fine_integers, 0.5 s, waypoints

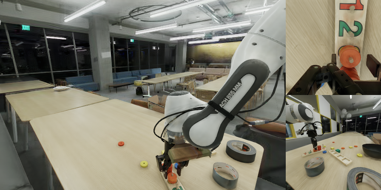R 445 147 42, 1 1 -100, 50 87 2, 53. Camera 195 557 500, 69 -68 -25, -71 -71 -2
44535,14681,4205,8124,30246,202,5278

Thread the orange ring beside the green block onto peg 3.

49004,8465,9119,8117,30309,103,7825
